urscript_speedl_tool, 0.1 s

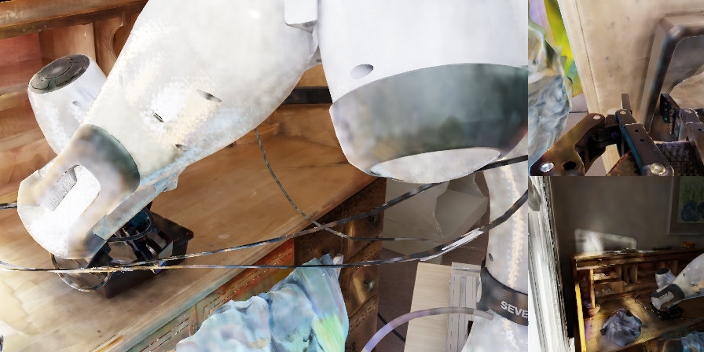R -163 484 807, 15 90 41, -74 -17 65, 34. Camera 715, 0 40 91, 100 0 0

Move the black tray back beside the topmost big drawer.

speedl(in_tool([-0.003, 0.001, -0.006, 0.00, 0.00, 0.00]), a=5)
rq_move(157)
